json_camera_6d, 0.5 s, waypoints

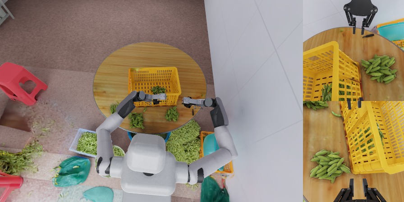R 260 11 1279, -56 -1 83, 15 -98 10, 17. L 66 -10 1282, 59 8 80, -1 100 -10, 18. Camera 1309, 2 -51 -86
{"right": {"position": [0.260, 0.011, 1.279], "rotation": [-0.815, -0.181, -0.550, 0.153, -0.983, 0.096], "gripper": 0.017}, "left": {"position": [0.066, -0.010, 1.282], "rotation": [0.808, -0.047, -0.587, -0.012, 0.995, -0.096], "gripper": 0.018}}

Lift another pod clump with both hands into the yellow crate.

{"right": {"position": [0.286, 0.078, 1.343], "rotation": [-0.811, -0.236, -0.535, 0.156, -0.969, 0.192], "gripper": 0.018}, "left": {"position": [0.085, 0.057, 1.346], "rotation": [0.815, -0.097, -0.572, -0.022, 0.980, -0.197], "gripper": 0.018}}
